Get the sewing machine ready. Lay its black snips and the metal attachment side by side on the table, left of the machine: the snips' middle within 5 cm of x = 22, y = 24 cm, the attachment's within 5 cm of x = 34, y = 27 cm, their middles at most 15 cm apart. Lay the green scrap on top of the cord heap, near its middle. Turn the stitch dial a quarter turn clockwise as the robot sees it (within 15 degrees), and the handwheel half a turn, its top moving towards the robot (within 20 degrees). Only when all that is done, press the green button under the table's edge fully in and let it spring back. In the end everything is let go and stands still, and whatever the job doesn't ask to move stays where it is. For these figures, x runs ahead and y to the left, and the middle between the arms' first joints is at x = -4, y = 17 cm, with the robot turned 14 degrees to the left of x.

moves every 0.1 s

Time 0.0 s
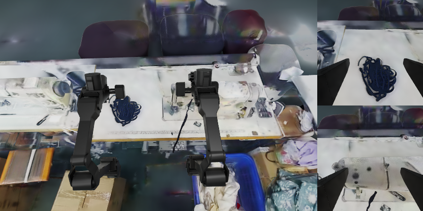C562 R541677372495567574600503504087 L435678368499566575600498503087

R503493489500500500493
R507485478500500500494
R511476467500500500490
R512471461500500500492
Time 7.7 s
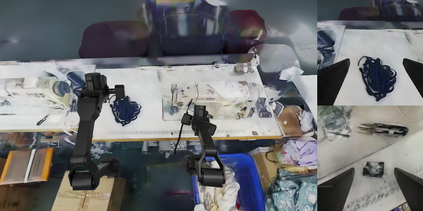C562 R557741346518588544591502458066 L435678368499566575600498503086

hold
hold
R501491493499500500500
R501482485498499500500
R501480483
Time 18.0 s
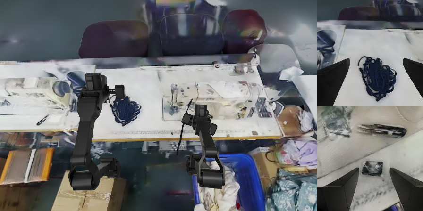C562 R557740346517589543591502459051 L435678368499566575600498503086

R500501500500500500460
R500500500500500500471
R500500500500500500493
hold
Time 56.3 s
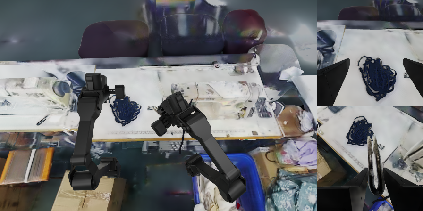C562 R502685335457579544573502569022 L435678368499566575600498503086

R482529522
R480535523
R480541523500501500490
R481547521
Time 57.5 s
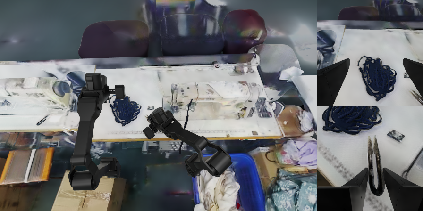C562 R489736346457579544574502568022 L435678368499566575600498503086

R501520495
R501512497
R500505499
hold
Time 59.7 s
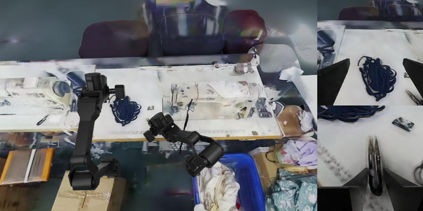C562 R488745345457578545574502567021 L435678368499566575600498503086

R500500500
hold
hold
R501502499500500500517
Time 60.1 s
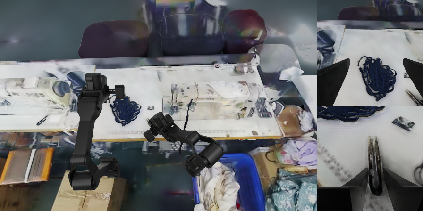C562 R489745345457578545574502567021 L435678368499566575600498503086

R501502499500500500517
R501501499500500500516
hold
hold
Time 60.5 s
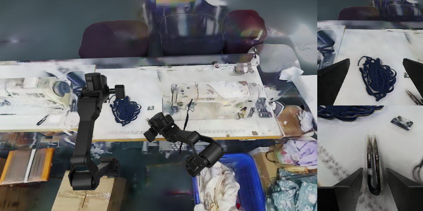C562 R489745346457578546574501567037 L435678368499566575600498503086

hold
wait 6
L497491492501499500500
L493482485502497500500
L488470474503495500500
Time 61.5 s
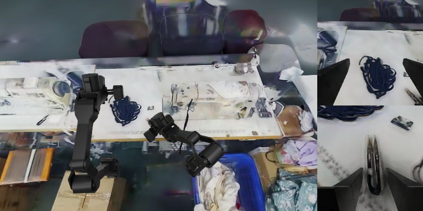C562 R489745346457578546574502567037 L435675365498565576600498504086

L486463468503494501500
L484458465504493501500
L484458465504493501500
L485461466504494500500
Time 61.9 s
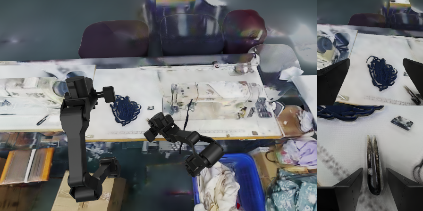C562 R489745346457578546574502567037 L428657350489561579599498515086

L486464468503494500500
L490473477502496500500
L494481484502497501500
L497491492
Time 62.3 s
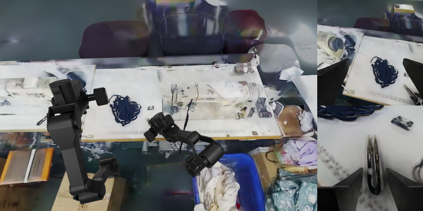C562 R489745346457578546574502567037 L425647342485558580598498520086

L499497497
hold
hold
hold
R499487502
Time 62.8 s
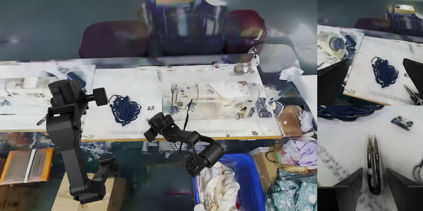C562 R489745345457578545574502567037 L424647342484558580598498520086

R500474502
R497459514504499497518
R494452526508497495518
R492449534510496493526
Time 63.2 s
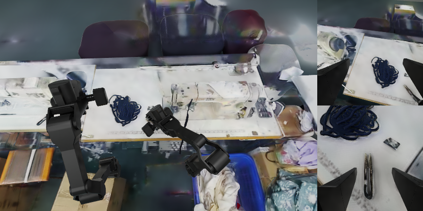C562 R487732350459578547572497569058 L424647342484558580598498520086

R493451536510496493515
R494454539510497492519
R495456541510497492508
R497459544511496492509
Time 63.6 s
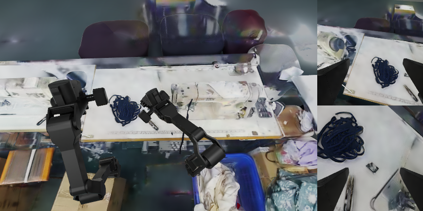C562 R484714365464576555567480572085 L424647342484558580598498520086

R498462546511496491500
R499464547511496491500
R500463548511496491500
R500464549511496491500
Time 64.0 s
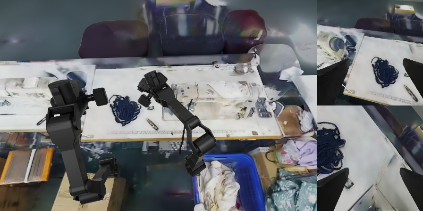C562 R483698387469570564557461572085 L424647342484558580598498520086

R500463549511496491500
R500465546510496492500
R500467544510496492500
R500474534508497494500
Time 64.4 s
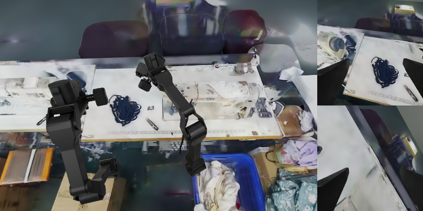C562 R482685405471565570548446569085 L424647342484558580598498520086

R500482524505498496500
R500492511
R501496504
hold
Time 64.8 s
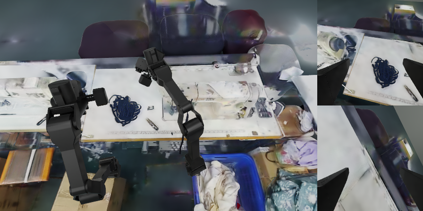C562 R482683409472564572545443568085 L424647342484558580598498520086

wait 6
R508504506500502499500
R530516523498507498500
R562533542496514496500
R592548553493520494500
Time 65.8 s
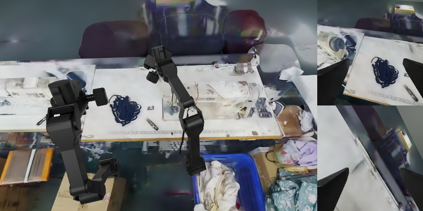C562 R499691421484567572552444564085 L424647342484558580598498520086

R615557551491523493500
R630562542490525494500
R633563527490524495500
R622558513491521496500
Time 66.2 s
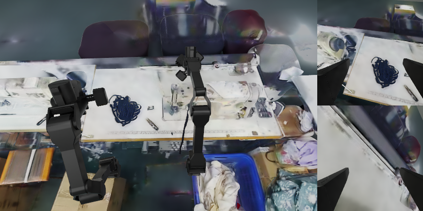C562 R545714434510576564566447553085 L424647342484558580598498520086

R597546502493517497500
R559528498496510498500
R523511498498504499500
R504502500
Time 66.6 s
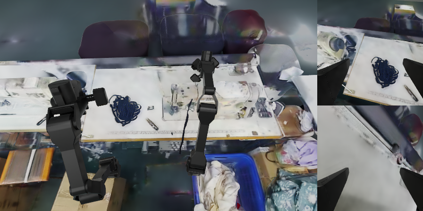C562 R572727434522580556572448546085 L424647342484558580598498520086

hold
hold
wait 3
R499501499499499500500
R500505496496496498500
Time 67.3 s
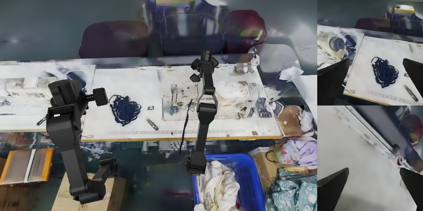C562 R572727434522580556572448546085 L424647342484558580598498520086

R499509492492492495500
R499514487487488494500
R498517483484484493500
R497519479482481492500
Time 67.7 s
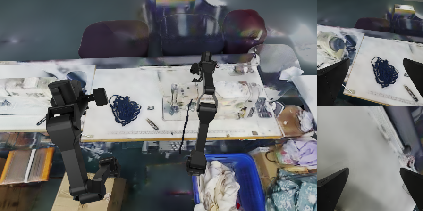C562 R571733428519588544556454568085 L424647342484558580598498520086

R497520476481479492500
R497519474481478494500
R496516474481477495500
R497514474482477496500
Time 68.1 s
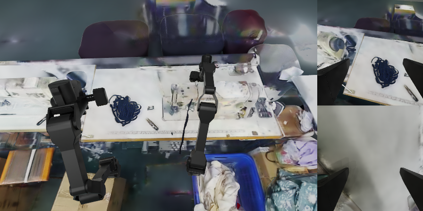C562 R569739419514595528532469590085 L424647342484558580598498520086

R496513475483478497500
R496510477485480499500
R497507480488483500500
R498504485491487500500
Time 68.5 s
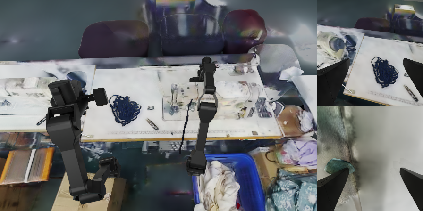C562 R567744408510599510502490599085 L424647342484558580598498520086

R499503491494492500500
R499500497498497500500
hold
hold
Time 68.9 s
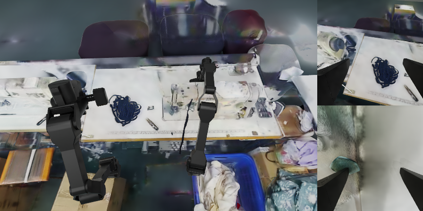C562 R567744407509599507497493600085 L424647342484558580598498520086

hold
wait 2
R500501498499500501495
R500500496499500502495
R500500495498500502500
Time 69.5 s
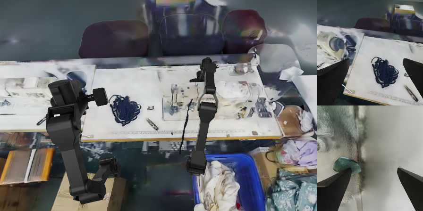C562 R566744406508600506497494600078 L424647342484558580598498520086

R500500495
R499500496498500501494
R499501496498500502494
R500500496
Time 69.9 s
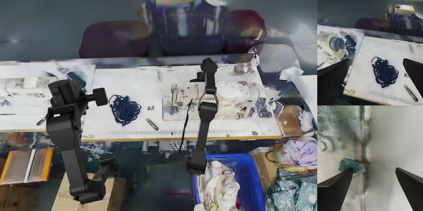C562 R566744404506600503498497600072 L424647342484558580598498520086

R500500495498500502500
R500501495
R500500496498500501500
R499500495498500502500
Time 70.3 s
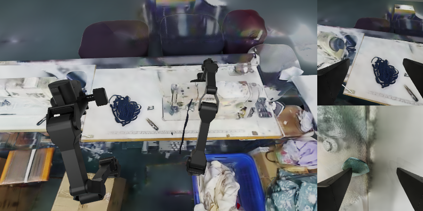C562 R566744402504600501498499600074 L424647342484558580598498520086

R499500496
R500501496498500502500
R500502496
R500501496498500501500
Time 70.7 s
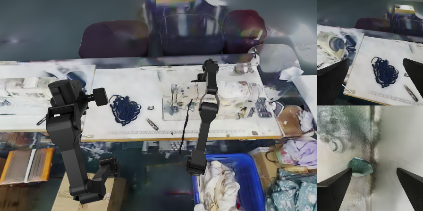C562 R566744400501600499498502600074 L424647342484558580598498520086

R499503496
R500503498
R500504499
R500504500
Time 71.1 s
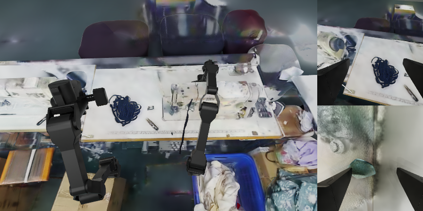C562 R566746400501600498498502600074 L424647342484558580598498520086

R500503500
R500503499
R499504500
R500500500
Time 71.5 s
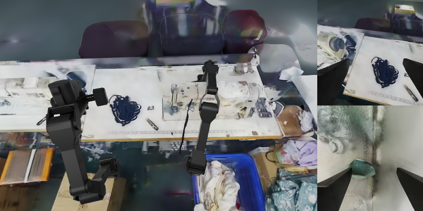C562 R566746400501600498498502600074 L424647342484558580598498520086

R500500500
hold
hold
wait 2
R500502500
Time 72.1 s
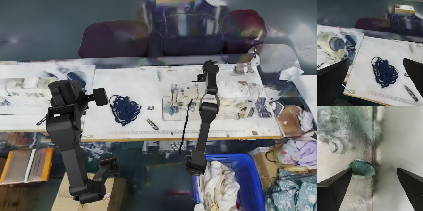C562 R566746400501600498498502600074 L424647342484558580598498520086

R500501500501500500464
R500501500500500500464
R500501500500500500479
hold
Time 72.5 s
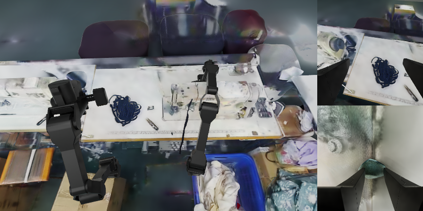C562 R566746400501600499498501600036 L424647342484558580598498520086

R499501500500500500507
R500502499
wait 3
R499497499
R499493499
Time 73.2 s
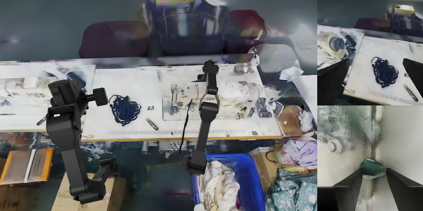C562 R566746400501600499498501600038 L424647342484558580598498520086

R500495499500500500540
R501496501500500500540
R501498501500500500535
R500498501501500500513
